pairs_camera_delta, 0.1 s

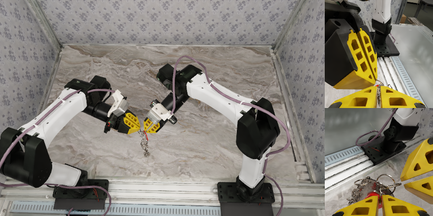R -48 71 765, -67 73 14, -73 -68 5, 3. L -80 63 750, 91 42 4, -30 71 -63, 1. Camera 925, -1 -50 -87

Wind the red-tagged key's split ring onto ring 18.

R: position x=-1 y=+1 z=-11 rotation rx=+0.6 ry=-1.0 rz=-0.5 grip=-3 | L: position x=+0 y=+0 z=+0 rotation rx=-0.1 ry=+0.0 rz=+0.1 grip=-1
